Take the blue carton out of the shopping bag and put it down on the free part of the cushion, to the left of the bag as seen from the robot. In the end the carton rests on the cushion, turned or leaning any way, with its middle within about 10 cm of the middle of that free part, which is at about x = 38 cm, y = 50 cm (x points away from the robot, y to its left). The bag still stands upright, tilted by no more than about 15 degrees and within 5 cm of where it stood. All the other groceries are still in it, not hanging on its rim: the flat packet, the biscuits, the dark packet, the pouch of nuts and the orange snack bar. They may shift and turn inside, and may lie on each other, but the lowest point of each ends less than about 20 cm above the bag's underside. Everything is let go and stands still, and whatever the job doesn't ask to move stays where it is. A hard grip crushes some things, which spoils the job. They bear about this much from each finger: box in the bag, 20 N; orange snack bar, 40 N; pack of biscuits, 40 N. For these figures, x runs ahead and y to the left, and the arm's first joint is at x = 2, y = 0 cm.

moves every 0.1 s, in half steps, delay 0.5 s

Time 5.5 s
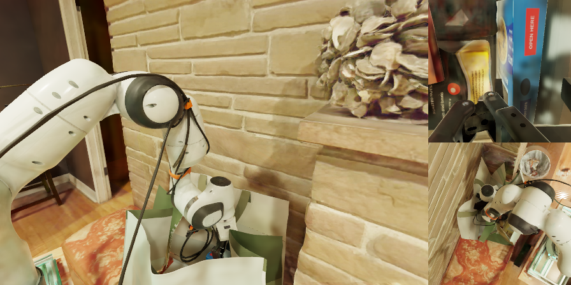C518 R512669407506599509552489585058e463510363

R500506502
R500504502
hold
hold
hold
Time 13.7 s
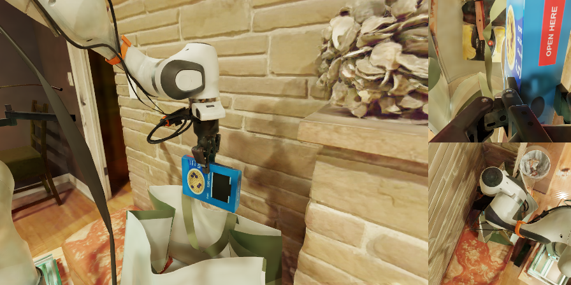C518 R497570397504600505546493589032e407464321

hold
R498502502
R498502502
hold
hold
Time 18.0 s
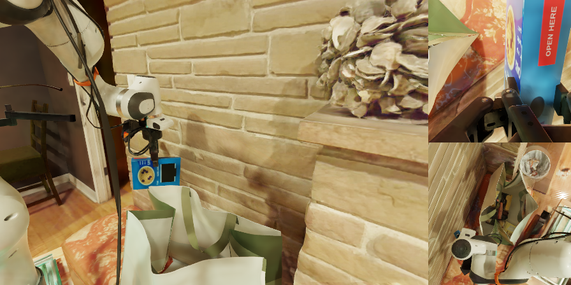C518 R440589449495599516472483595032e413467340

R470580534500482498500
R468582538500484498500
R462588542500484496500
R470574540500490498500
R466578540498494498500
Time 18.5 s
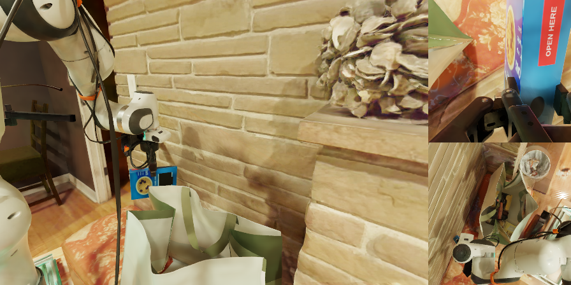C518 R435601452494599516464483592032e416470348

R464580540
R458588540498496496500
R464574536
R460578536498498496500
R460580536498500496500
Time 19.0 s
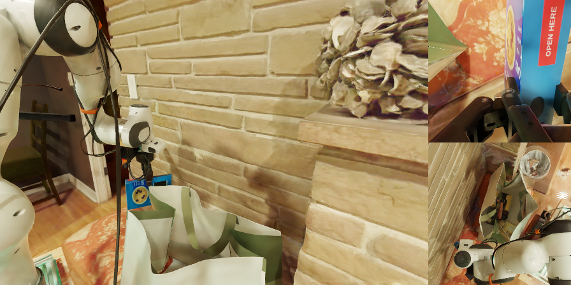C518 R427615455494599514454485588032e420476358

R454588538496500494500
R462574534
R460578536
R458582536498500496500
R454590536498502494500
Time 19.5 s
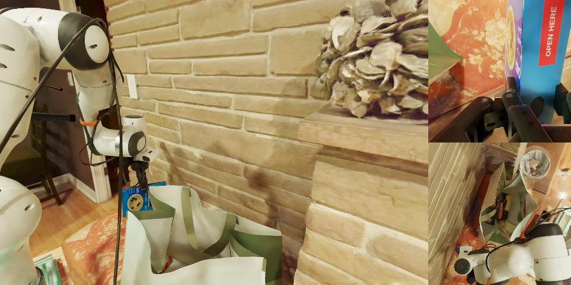C518 R420626457495599512452487587032e420481366

R464578532
R458584532498500494500
R456588532496500494500
R452594534496500494500
R462580530
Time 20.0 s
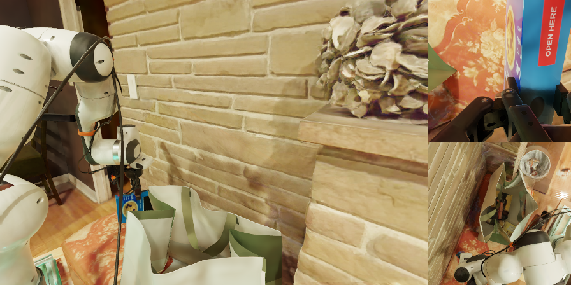C518 R411637460497600508452491587032e416489376

R460586530
R460590528496500494500
R456598530496500494500
R466582526496500494500
R466590524496498494500
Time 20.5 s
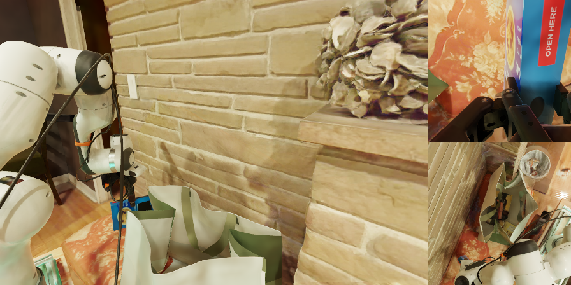C518 R402649463499600506453495588032e410497384

R470592522496498494500
R480578516496500496500
R482578514496500496500
R486576512
R492564510
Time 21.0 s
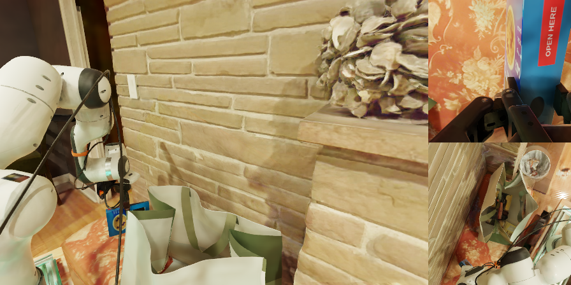C518 R394660466501600504453497588032e404507390

R492562508
R492560506
R492558506
R494554504
R496552504
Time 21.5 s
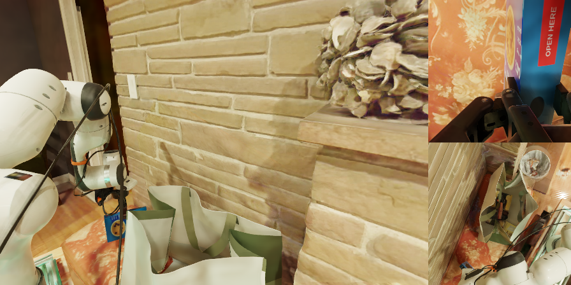C518 R389670468502600503452498588032e401516394

R496548502
R496548502
R496546502
R496548502
R496542502
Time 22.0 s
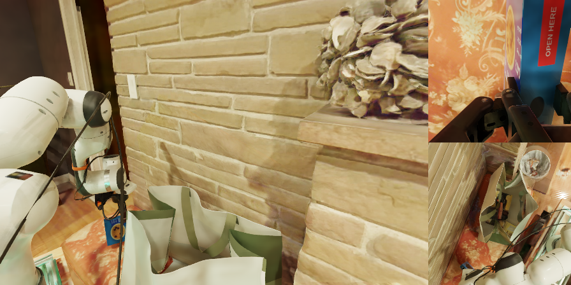C518 R388676469502600503452499588032e399522396

R498536500
R498532500
R500528500
R500526500
R500526498
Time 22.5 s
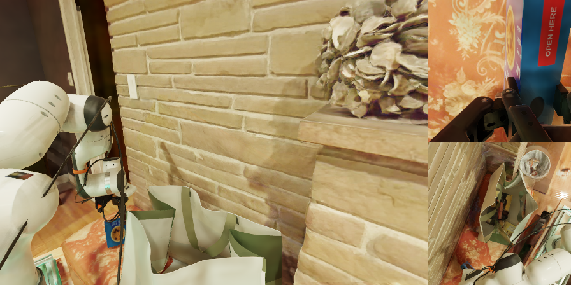C518 R387680470502600502452499588032e399525397

R500524498
R500520498
R500510500
R502502502
R504498502
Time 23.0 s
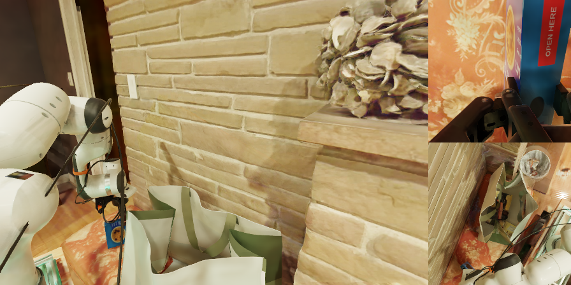C518 R387681470502600502452499588032e398527398

R504498502
hold
hold
R496498498
R496498498
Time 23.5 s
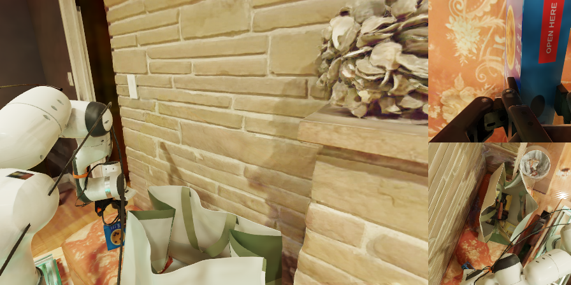C518 R386684470503600502452500588032e398529398

R496498498
R496498498
R496498498
R496496498498500500540
R496494498498500500540
R496480498498500500540
R498466498498500500540
R500436498498500500532
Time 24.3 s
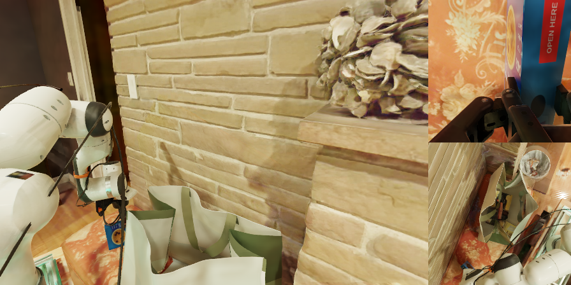C518 R387684470504600502452500588032e398529398

R500406494498500500523
R502396488496500498514
R504394478494500498505
R504420472494500498500
R504448468492500500500
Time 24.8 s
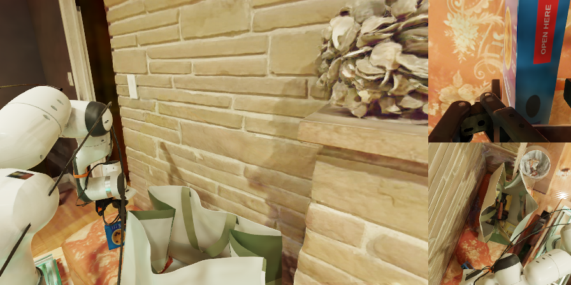C518 R387683471503600503452499588066e398528398

R504472466492500500500
R504486470492500500500
R504490474494500500500
R502488478
R502486482
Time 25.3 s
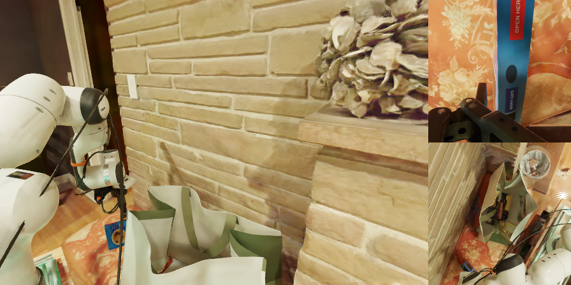C518 R386669474504600505452498588085e398519395

R502486488
R500488494
R500494498
hold
R500504500
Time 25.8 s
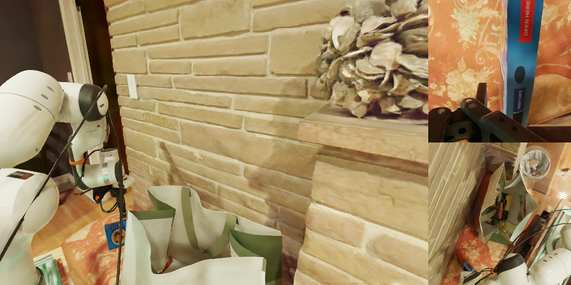C518 R387668471504600503452499588085e398516394

R500506502
R500506502
R498504504
R498504504
R498504504
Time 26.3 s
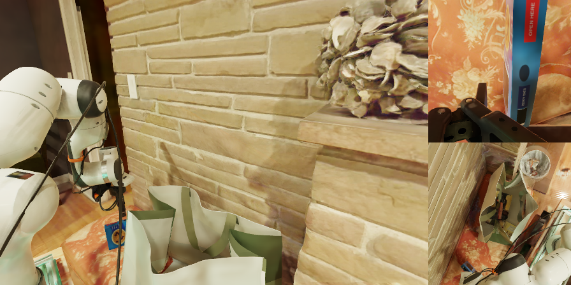C518 R387666469504600502452501588085e398514393

R498504504
R498504504
R500504504
R500504504
R500504504
R500504504
R500504504
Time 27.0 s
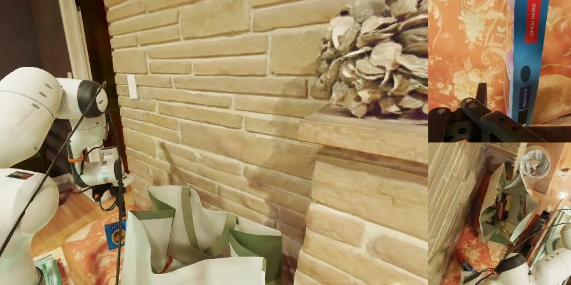C518 R387666469504600501452501588085e399514393

R500504504
R500504504
R500504506
R498502506
R498502504
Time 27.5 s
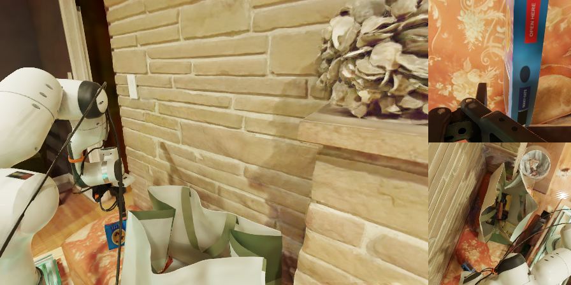C518 R387667469504600501452501588085e399515394

done
